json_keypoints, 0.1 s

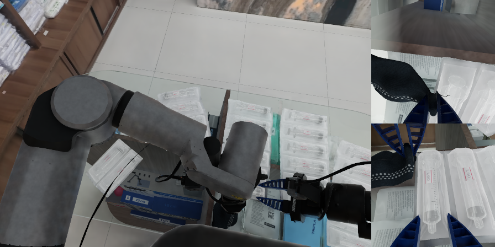R 280 -172 12, 7 81 -58, 100 -9 0, 29. L 259 -78 46, 0 -9 -100, 99 14 -1, 9. Camera 130 20 730, 41 7 -91, 18 -98 0
{"right": {"points": [271.7, -269.3, 81.5, 255.7, -169.5, 12.3, 304.6, -173.8, 12.2]}, "left": {"points": [258.9, -66.9, 165.7, 273.0, -75.9, 46.0, 244.5, -80.0, 46.4]}}

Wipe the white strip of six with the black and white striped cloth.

{"right": {"points": [271.6, -269.6, 81.3, 270.1, -171.0, 12.2, 290.1, -172.8, 12.1]}, "left": {"points": [262.0, -78.1, 167.5, 271.6, -88.0, 47.8, 251.7, -90.4, 48.1]}}
